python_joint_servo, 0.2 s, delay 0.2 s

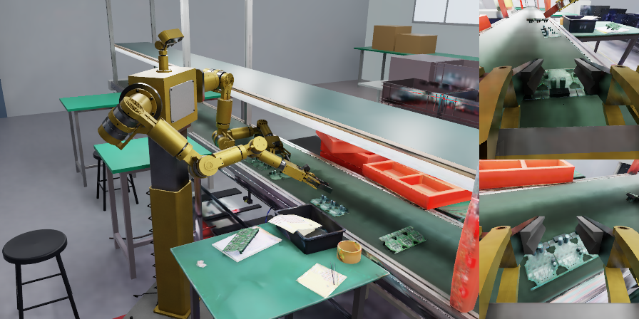R joints -44 94 52 -58 -11 46 36, 700 37 84, 82 33 -47, 40 -92 5, 46. L joints -84 -92 36 -100 107 -93 -94, 431 332 51, 56 -76 -34, -80 -60 1, 46. Camera 940 -1737 853, -32 88 -34, 94 34 0
right.servo_j([-0.767, 1.633, 0.914, -1.015, -0.191, 0.797, 0.626])
right.gripper.move(0.046)
left.servo_j([-1.474, -1.610, 0.627, -1.745, 1.873, -1.629, -1.638])
left.gripper.move(0.046)

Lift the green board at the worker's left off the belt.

right.servo_j([-0.813, 1.656, 0.787, -1.416, -0.314, 1.208, 0.604])
right.gripper.move(0.047)
left.gripper.move(0.047)
